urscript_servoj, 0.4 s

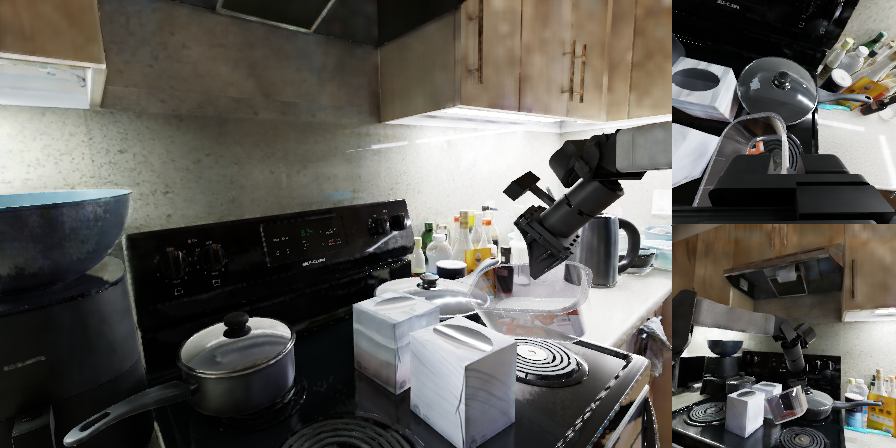R joints -47 116 112 -49 -23 -41, 373 -341 165, 67 -14 -73, -3 -99 17, 5. Camera 205 351 372, 70 -70 -15, -71 -70 -5
servoj([-0.8198, 2.0160, 1.9516, -0.8472, -0.4051, -0.7153])
rq_move(237)

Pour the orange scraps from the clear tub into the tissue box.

servoj([-0.6474, 1.9546, 2.1628, -1.0919, -0.1744, -0.9683])
rq_move(255)
